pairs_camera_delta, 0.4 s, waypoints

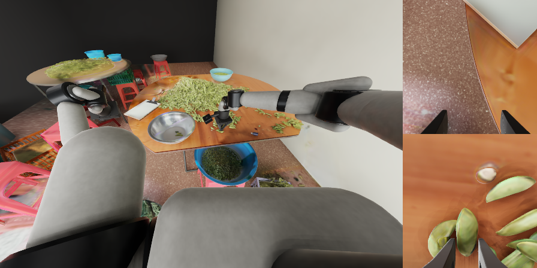R 115 -34 663, 0 69 73, -30 -69 66, 16. L -430 -93 561, -21 10 97, 94 -25 23, 37. Base. Camera 468, 0 -70 -72

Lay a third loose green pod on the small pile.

R: position x=+0 y=+3 z=+3 rotation rx=-0.2 ry=-0.3 rz=-0.3 grip=-6 | L: position x=+0 y=+0 z=+0 rotation rx=+0.3 ry=+0.5 rz=+0.3 grip=-1 | base forward=+0 left=+0 turn_left=+0.0
